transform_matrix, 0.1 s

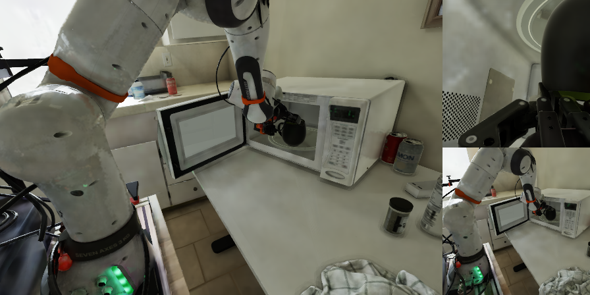R 741 247 166, 84 -18 -51, 13 98 -14, 6. Camera 92 -384 468, 36 84 -42, 90 -43 -9
matrix: -0.526 0.131 0.840 0.741 -0.050 0.982 -0.184 0.247 -0.849 -0.139 -0.510 0.166; gripper: 0.006

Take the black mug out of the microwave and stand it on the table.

matrix: -0.526 0.130 0.840 0.727 -0.049 0.982 -0.182 0.244 -0.849 -0.137 -0.510 0.180; gripper: 0.000
